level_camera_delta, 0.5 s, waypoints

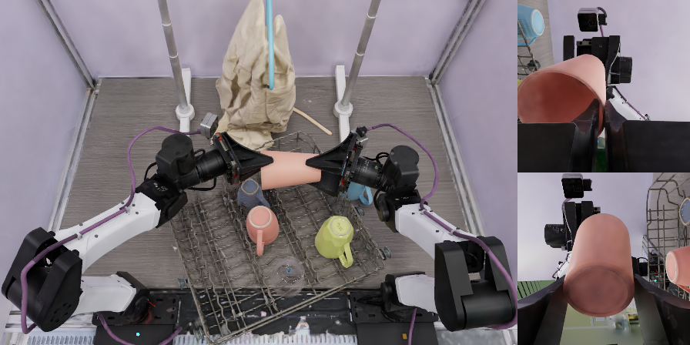R 103 733 421, -93 1 37, 0 100 -4, 66. L 1 696 426, 89 8 45, 8 -100 2, 6. Camera 977, -2 87 49, 100 2 0

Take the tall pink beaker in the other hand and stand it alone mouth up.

R545495506514493492522 L444482489500495517494
